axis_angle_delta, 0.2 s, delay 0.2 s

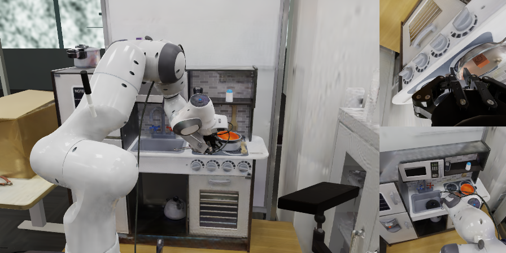R 718 -285 27, 61 -15 -78, 61 71 34, 25. Camera -571 -264 537, 95 6 -30, 6 -100 0

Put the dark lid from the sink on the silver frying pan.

position: -0.9 0.7 2.9; rotation: -0.23 0.44 0.87 2.1; gripper: 2.4
